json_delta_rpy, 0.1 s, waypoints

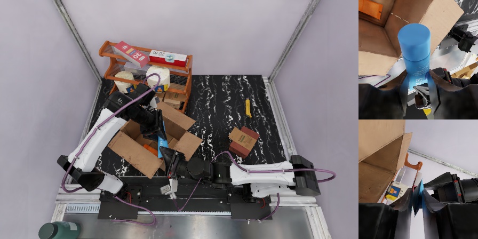R 117 86 277, 38 90 -21, -18 30 94, 12. L 169 94 292, 8 -45 -89, 3 -89 45, 30. Camera -159 2 975, 51 3 -86, 1 -100 -2

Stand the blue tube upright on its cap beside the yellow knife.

{"right": {"position": {"x": -0.1, "y": 0.4, "z": -0.2}, "rotation": {"roll": -0.5, "pitch": -1.1, "yaw": 0.3}, "grip": 0.00}, "left": {"position": {"x": 0.0, "y": 2.0, "z": 0.0}, "rotation": {"roll": 0.8, "pitch": 0.0, "yaw": -0.3}, "grip": 0.68}}
